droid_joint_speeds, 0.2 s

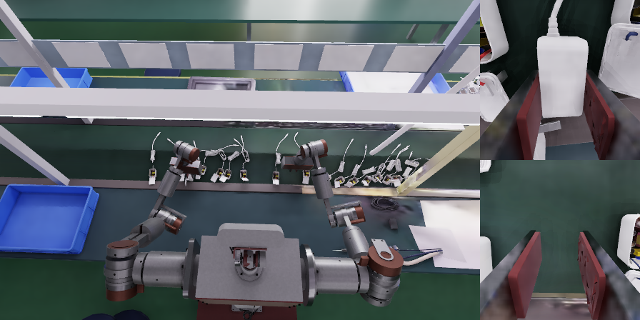R joints 145 -86 -109 -67 16 106 17, 594 -236 59, 22 1 -98, 0 -100 -1, 25. L joints -120 -92 114 -85 -12 114 -19, 550 331 31, 0 -1 -100, -13 -99 1, 24. Camera -127 9 1393, 50 3 -86, 4 -100 -2

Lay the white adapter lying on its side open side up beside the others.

[0.09, -0.22, -0.04, -0.03, -0.11, 0.17, 0.24, 0.55, 0.00, 0.00, 0.00, 0.00, 0.00, 0.00, 0.00, 0.86]
